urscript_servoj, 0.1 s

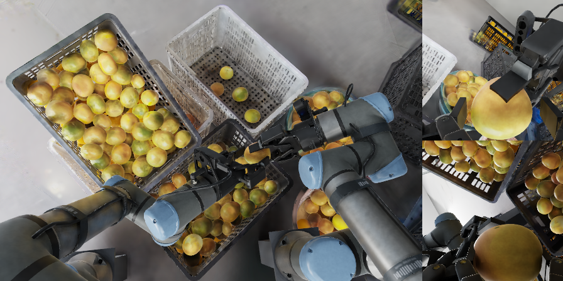R joints -82 -73 -140 -61 150 18, 279 -181 582, -16 85 -50, -29 -53 -80, 61. L joints -128 -103 -143 48 71 -35, 278 -176 591, 50 -81 -31, -54 -57 61, 77. Camera 93 5 1332, 30 -9 -95, -10 -99 6
servoj([-1.4306, -1.2765, -2.4355, -1.0593, 2.6149, 0.3077]) # right
rq_move(77) # right
servoj([-2.2347, -1.8009, -2.5008, 0.8305, 1.2353, -0.6034]) # left
rq_move(31) # left

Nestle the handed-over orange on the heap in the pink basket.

servoj([-1.4397, -1.2724, -2.4245, -1.0882, 2.6146, 0.2912]) # right
rq_move(193) # right
servoj([-2.2311, -1.7871, -2.5074, 0.8254, 1.2326, -0.6060]) # left
rq_move(0) # left
